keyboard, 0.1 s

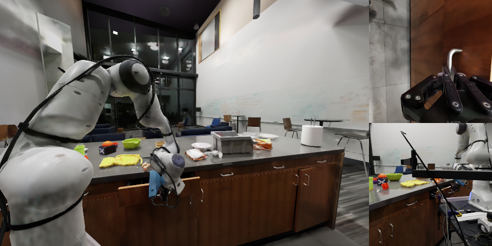R -150 512 650, -35 84 42, -18 -50 85, 10. Camera 409, 0 11 99, 100 1 0

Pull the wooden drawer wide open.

> d4 s21 x10
